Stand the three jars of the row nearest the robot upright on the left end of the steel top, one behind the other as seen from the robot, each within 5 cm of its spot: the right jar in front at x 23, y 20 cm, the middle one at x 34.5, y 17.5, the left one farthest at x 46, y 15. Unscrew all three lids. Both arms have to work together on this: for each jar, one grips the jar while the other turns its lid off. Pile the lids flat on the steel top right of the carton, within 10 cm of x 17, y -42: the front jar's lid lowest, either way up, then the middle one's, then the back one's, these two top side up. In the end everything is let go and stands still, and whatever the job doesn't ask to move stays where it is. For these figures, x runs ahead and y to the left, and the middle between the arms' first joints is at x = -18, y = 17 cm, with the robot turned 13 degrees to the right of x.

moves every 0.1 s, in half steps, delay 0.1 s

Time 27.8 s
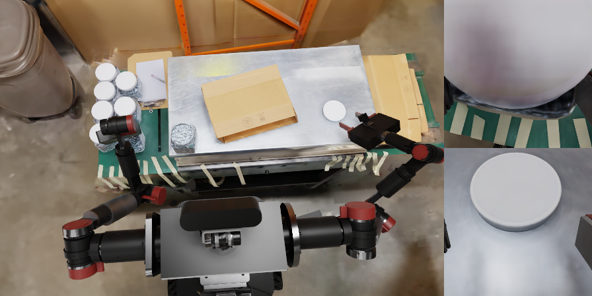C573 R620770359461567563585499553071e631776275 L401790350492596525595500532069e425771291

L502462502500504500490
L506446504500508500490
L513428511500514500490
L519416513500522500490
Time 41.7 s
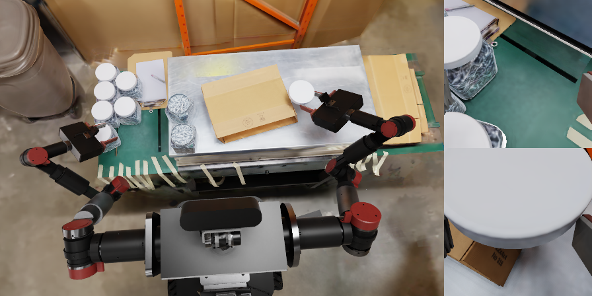C573 R579744367445558560573500568067e604767308 L385780350556561556571499430070e393776283

R622532498498520500490 L404538467492448505500
R606552499498516500490 L416540470492454505500
R590558500500512500490 L451538483496474504500
R580560500500510500490 L480536493498490502500
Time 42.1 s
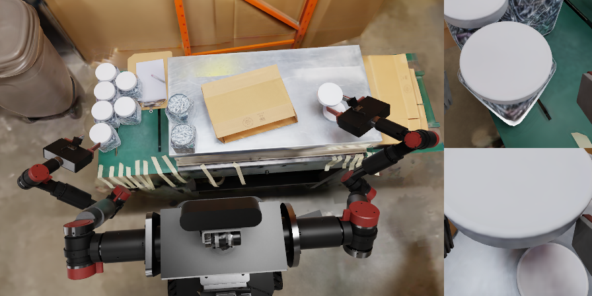C573 R606753367454558567582500557067e617772297 L364789343529567569592500461070e395781275

R558546500498508500490 L496520498
R540532499498506500490 L500506498
R520514499
R506502500
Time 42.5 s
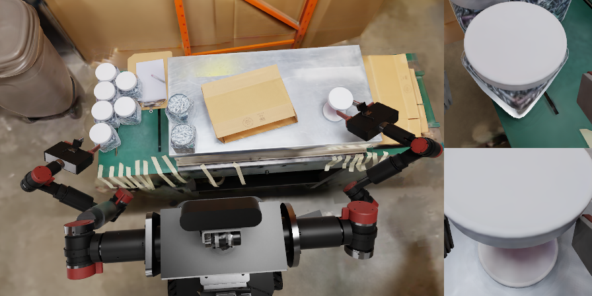C573 R615760368457558569585500553067e620775290 L364792343528567569593500462070e396782273

hold
hold
R502522496 L502518506
R505542492 L501536510
R505556490 L503544510
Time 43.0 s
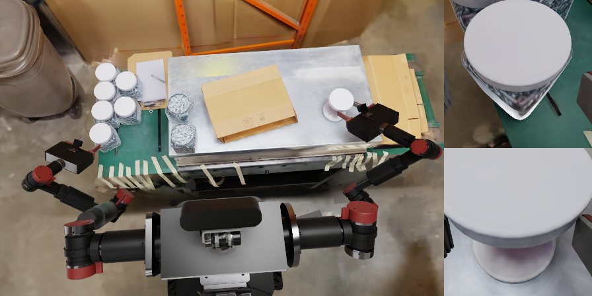C573 R615763367457558569585499553067e619776288 L364794344528567569593500462070e397783272

R505566490 L505546512
R505560492 L507528515
R502548496 L509510517
R500532498 L507502517
